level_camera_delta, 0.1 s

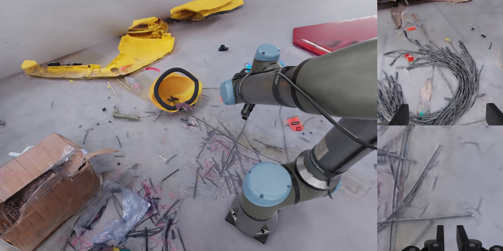R 230 713 716, -6 99 10, 52 -6 85, 18. L -565 360 -133, -43 86 28, 57 2 82, 87. Camera 795, -1 73 68, 100 1 0

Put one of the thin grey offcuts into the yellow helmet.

R560516428490506494501
